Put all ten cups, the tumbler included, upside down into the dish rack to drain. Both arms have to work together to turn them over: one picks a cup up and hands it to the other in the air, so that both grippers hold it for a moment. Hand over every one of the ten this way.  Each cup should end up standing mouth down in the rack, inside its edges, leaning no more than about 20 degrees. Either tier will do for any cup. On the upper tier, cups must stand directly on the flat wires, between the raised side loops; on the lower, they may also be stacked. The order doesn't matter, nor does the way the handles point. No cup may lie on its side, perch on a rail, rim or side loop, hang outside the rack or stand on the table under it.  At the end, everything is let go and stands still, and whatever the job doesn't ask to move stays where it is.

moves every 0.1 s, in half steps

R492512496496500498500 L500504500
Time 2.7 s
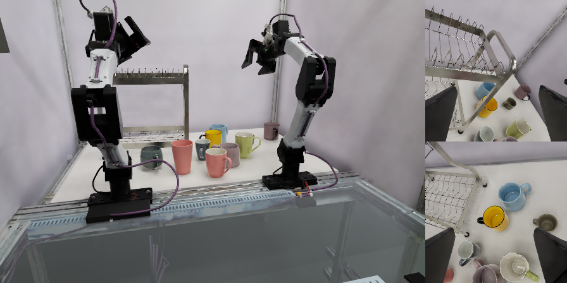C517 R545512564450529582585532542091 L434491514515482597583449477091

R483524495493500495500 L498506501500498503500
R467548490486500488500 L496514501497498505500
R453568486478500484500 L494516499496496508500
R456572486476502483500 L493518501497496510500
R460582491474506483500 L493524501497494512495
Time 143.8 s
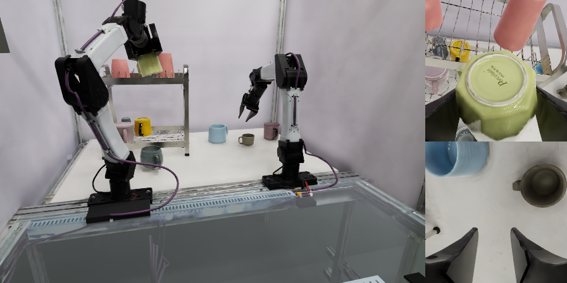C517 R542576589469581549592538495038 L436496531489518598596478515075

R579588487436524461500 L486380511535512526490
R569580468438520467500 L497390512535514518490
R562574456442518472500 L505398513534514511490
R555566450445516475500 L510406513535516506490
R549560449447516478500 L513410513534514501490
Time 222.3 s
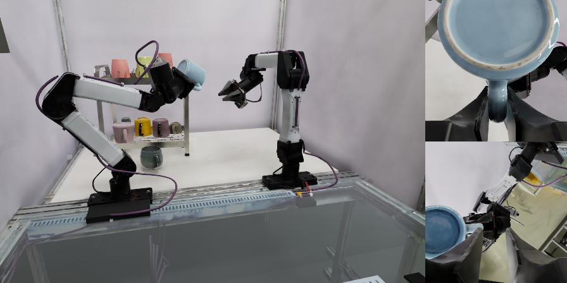C517 R511542534419554475558561445027 L481523516518480596563427473016

R514528492559470494500 L482528496498520537490
R515528496559470494500 L483530498497520535490
R513528500558470493500 L482532499497518535490
R512524503559468494500 L483530501496518534490
R512520506559468494500 L481530502498518532490
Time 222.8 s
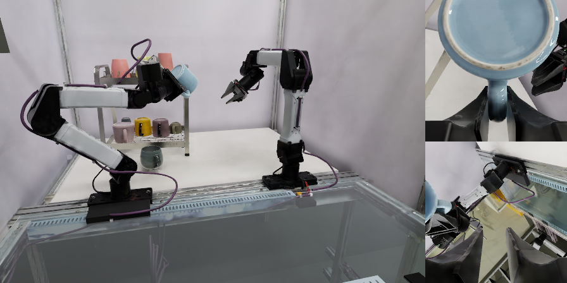C517 R514544531425563481566571474027 L471529516524489596578443474016

R513518510559468494500 L481528505496518531490
R513514513562468495508 L481526508498516530490
R512512516563468493508 L482524509499516528490
R511508517565468495510 L483522511501516527490
R510508520563468493505 L483520514501518527490
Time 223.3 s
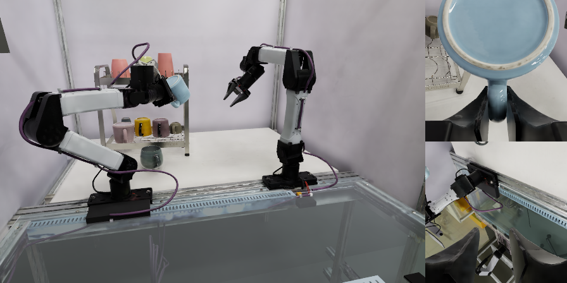C517 R517546530429570489570572506037 L462539518527503596589461476016

R511506524563468493500 L481520518501516524490
R511506527562470492500 L482522519501516524490
R511504530562470492500 L484522522503516523490
R511502530562470492500 L486520524506518523490
R509502531563468489500 L487524528506518523490
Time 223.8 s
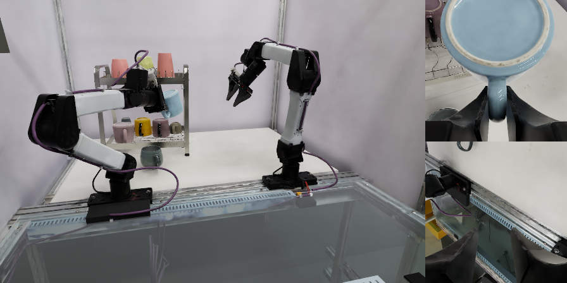C517 R520545531433574501569562537038 L453549521528518594594478476016

R509504531563468489500 L485520532506516523490
R508504532561470487500 L487516535507516522490
R509504534557474488500 L492510535509514518490
R506506533547478489500 L496500531511514514490
R504508535544480488500 L499492528513512510490
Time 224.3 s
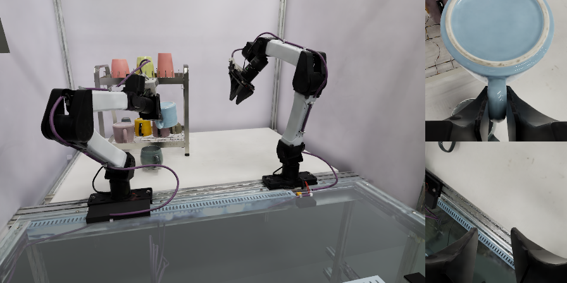C517 R523543532435575514565545562038 L447559524529530591596492472016

R502508534541480488500 L501482530516512508490
R500510533540480486500 L501480530517510505490
R498506530534484491500 L504476528517508502490
R500502533540482489500 L505474526517506499490
R503502533546480487500 L507470528519506498490
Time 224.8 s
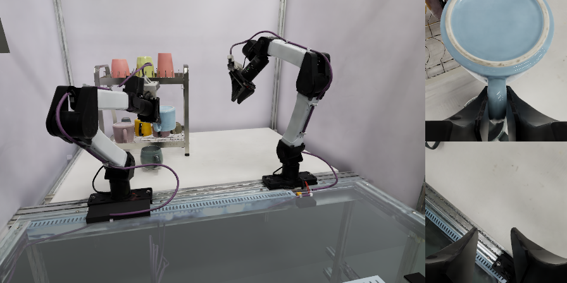C517 R525543533437575521561530573038 L445563525529534590595499470016

R504498535553478484500 L508468527519506495490
R506496536556478484500 L508466527518504494490
R502496539550482486500 L510462525519504492490
R499498541541484488500 L511458524521504491490
R492500539528490491500 L511458524521504491490
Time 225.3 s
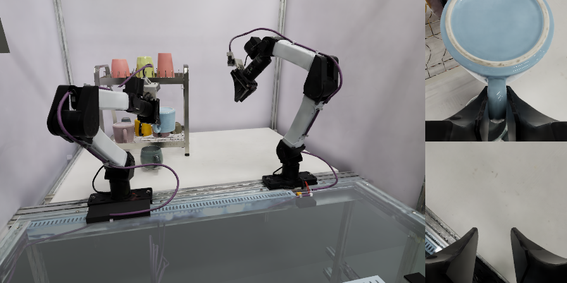C517 R527542533439572532554508584038 L445564525529535589595500469016

R490502536519492492500 L511458524520504490490
R488504533513494495500 L510456525520504490490
R487504528512496496500 L509454524521502491490
R487504528512496496500 L507454522521502491490
R489504524508496497500 L506456518521500494490
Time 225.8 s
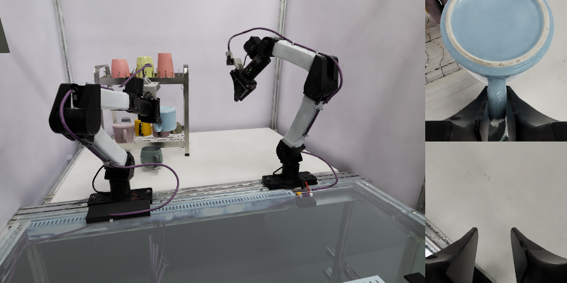C517 R527542536440572535552502585038 L446563527532532589594499467016

R491506517505498496500 L505464513516500495490
R496504511 L502474509510500497490
L501484504506500498490
L500494503
R500498497
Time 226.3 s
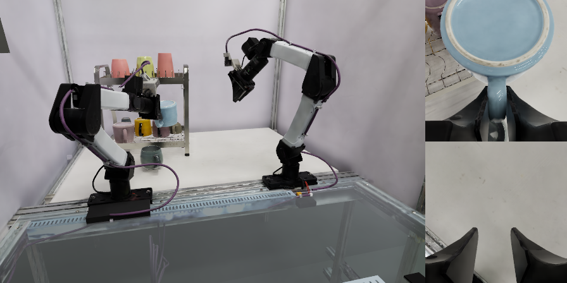C517 R526543538440572536552500586038 L447559528533526591594498467016

R501498494
R501498494
R502498496
R502498496
R502498496
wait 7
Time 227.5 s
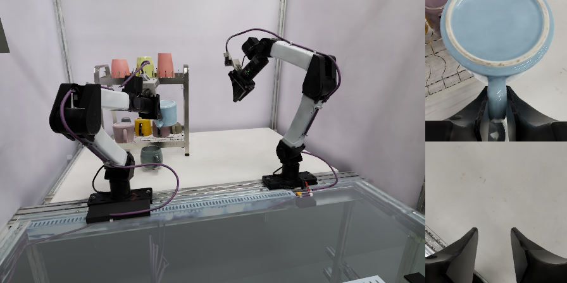C517 R526543537440572536552500586038 L446559528532526591594498467016

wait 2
L501486514512500499490
L503472530523502497490
L499478554532502495490
L494486571538502493490
L489508577533502494490
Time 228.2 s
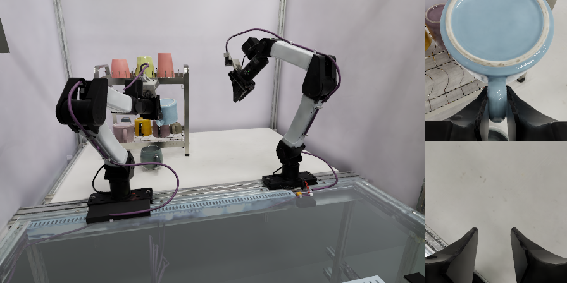C517 R526543537441572536552500586038 L445560536533518593594499467016

L489518577532500495490
L494510576529500495490
L501500576528500496490
L507492573522500496490
L510492571518500496490
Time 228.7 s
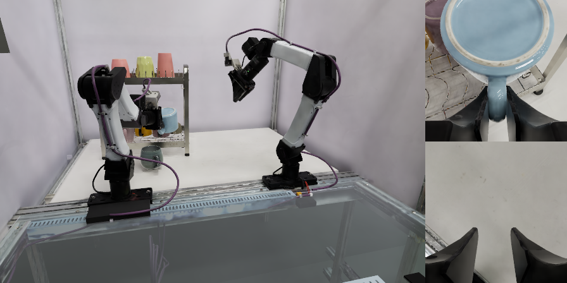C517 R526543537440572536552500586038 L444574549532517593595499468016

L513492571513500497490
L514486573514500499490
L513472556516500498490
L511480543510498500490
L512484534507498502490
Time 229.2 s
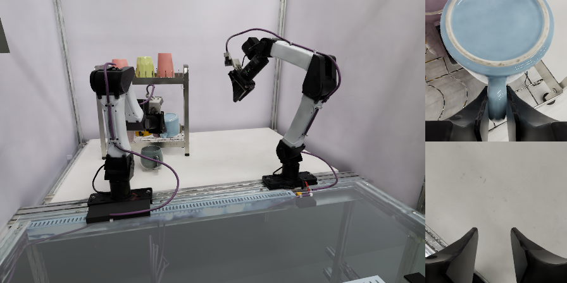C517 R526543537440572536552500586038 L445580558532520593595498468016

L512486531505498503490
L511496527499498506490
L509500521495498507490
L508502517492498506490
L507504515491498507490
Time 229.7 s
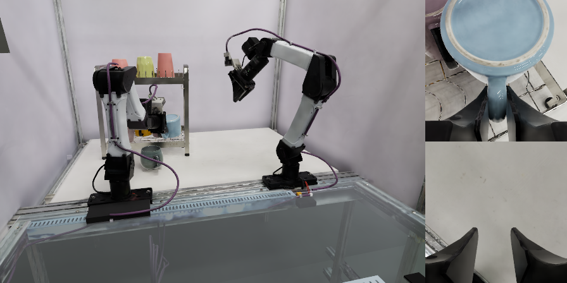C517 R526543537440572536552500586038 L446582561532523592595498468016

L506506511492498506490
L506510511480500510490
L506512511470500513490
L507508509468500515490
L505510503470500513490
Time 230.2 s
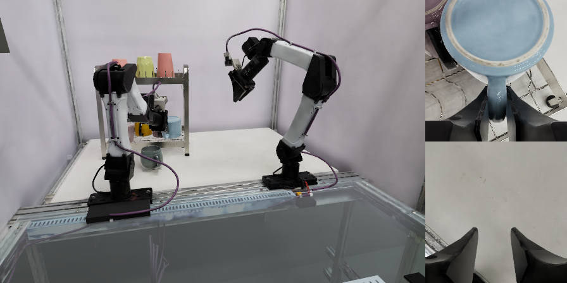C517 R526543537440572536552500586038 L446583564531535589595497468016

L505518493477500510490
L503522488482500509490
L503516490489500506490
L505504496495500507490
L506496501
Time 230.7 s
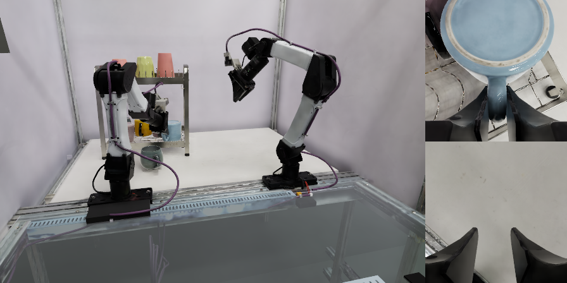C517 R526543537440572536552500586038 L446586562530543585595496469016

L505494503
L505492503
L504490505
L501492504
L498496501
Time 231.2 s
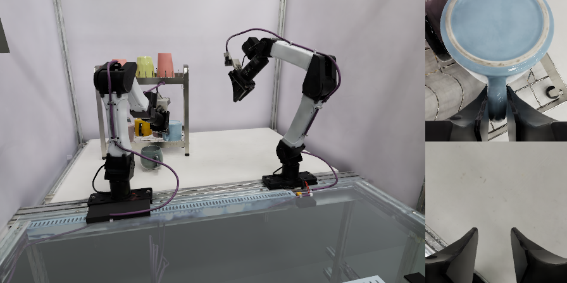C517 R526543537440572536552500586038 L447586563529544585595499468016

hold
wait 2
R492504499 L498518491493500501517
R484508500 L498538484486500501517
R465516497502502499500 L496550475480500500516
R452526500503506498500 L492576458468500502500
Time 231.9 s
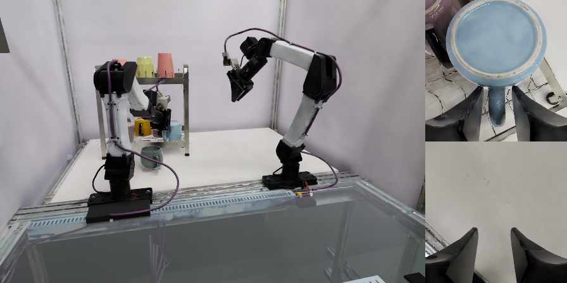C517 R523542535439571535550500587038 L447583564529541587595500469032

R434540501503510495500 L489578437468500502500
R427552504502514493500 L487572421468500502500
R446544512502516493500 L488572420468500502500
R446540515505518496500 L490562396470500501500
R447538516508520497500 L490558381470502501500
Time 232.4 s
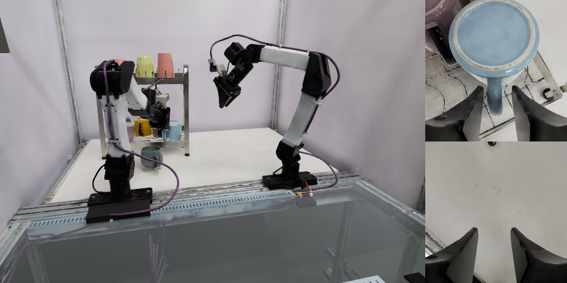C517 R510548533442573536551499586038 L446580560529539587595500468032

R447536511508516497500 L491568378467502500500
R445540510505516496500 L486554381469502499500
R444542513506516495500 L482546387469502496500
R447540511506516495500 L481554388466502496500
R446540509506514495500 L467548393465502494500
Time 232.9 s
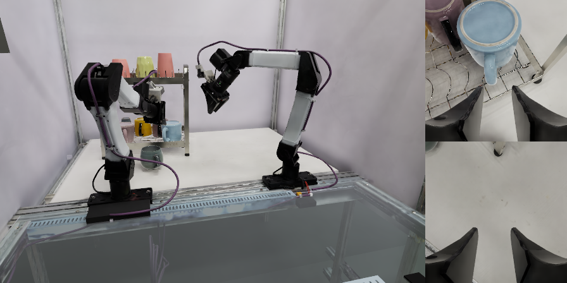C517 R499555531445574539553496585038 L444568547530532590595501468032

R449536510505516496500 L460546404465502492500
R450532511506516498500 L455550411463502491500
R447528511509514498500 L456546418464502490500
R445520510510514500500 L461538424465506487500
R445514510511514501500 L463524430467506488500
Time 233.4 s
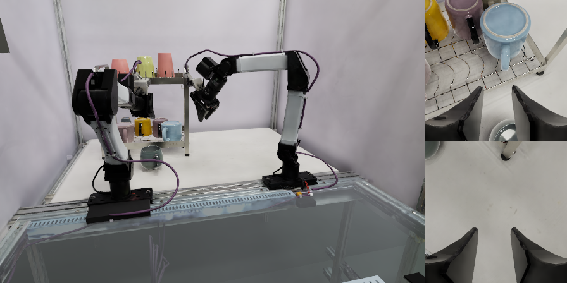C517 R489562530449576541556493583038 L433558539528529591596498471032

R446514512510514503500 L463512437470506485500
R447516511508514501500 L469508438472506484500
R449518512508514501500 L470512439472508481500
R447518511510514500500 L470514442473508478500
R449518510510512500500 L472512445474508477500
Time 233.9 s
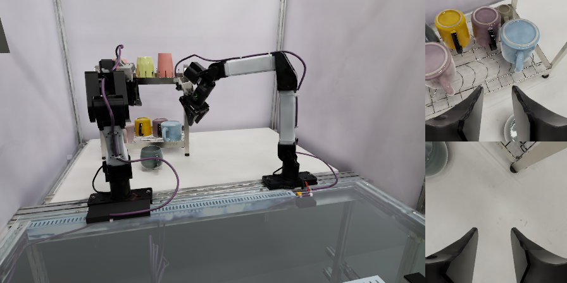C517 R479566529451576544559491581038 L421544533526523594596497474032

R451518508509512498500 L475510449476508476500
R452518510509512498500 L479504450477510474500
R452520510509512498500 L477502452478510472500
R455522507509512498500 L477502454478510469500
R454522506509512498500 L478506459478510466500
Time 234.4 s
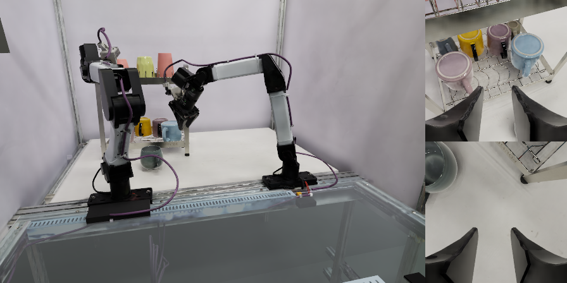C517 R469571528454576546560489579038 L411529527525517595597498475032

R454522506509512498500 L478508462479510463500
R453520509509512498500 L479506463480510462500
R456522509509514498500 L477500464482508461500
R458524508509514495500 L476496466484510460500
R461526505509512495500 L474494467485510458500
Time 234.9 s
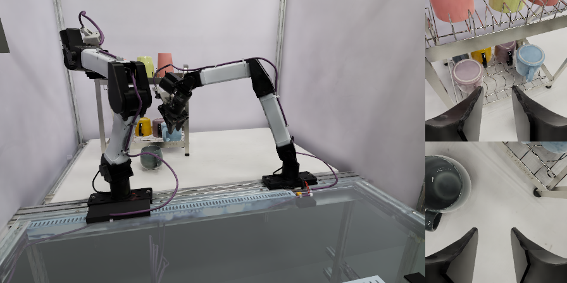C517 R458574527455575549563488577038 L402515522525511596597496476032

R465528504508512494500 L473492468485510456500
R470530503508512491500 L473492468487510454500
R469528506508512491500 L474490470489510453500
R475526507508512491500 L473490473489510453500
R485524507508510491500 L476494476489510450500
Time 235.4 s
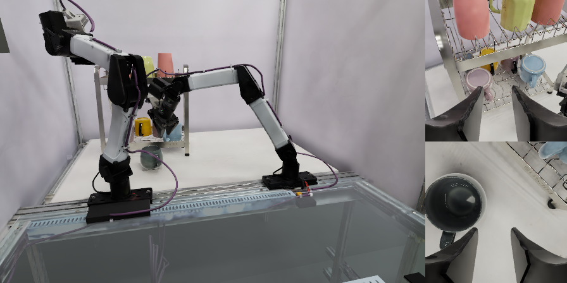C517 R448579526456574551565487575038 L393501517526506597597497475032

R493522508508510491500 L478502479488508449500
R497516510508510491500 L482512481486508447500
R499514508507510492500 L485518484488508449500
R502514509507508492500 L486520488487508451500
R506516508507508492500 L485526491487506451500
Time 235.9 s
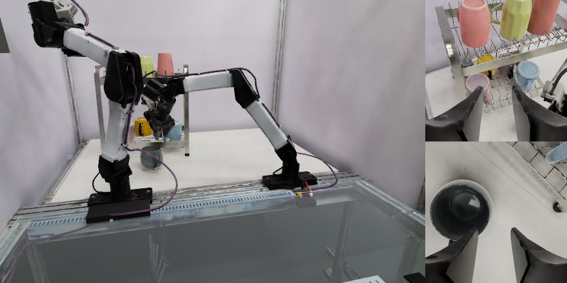C517 R445580526458574552566486574038 L390494514528502596596492473032

R509514508508506491500 L483526495487504454500
R506514508507506492500 L481528495488504456500
R506512508507506492500 L481528495488504459500
R505512509507506492500 L478528494488502459500
R507514509507508492500 L478532497488502459500
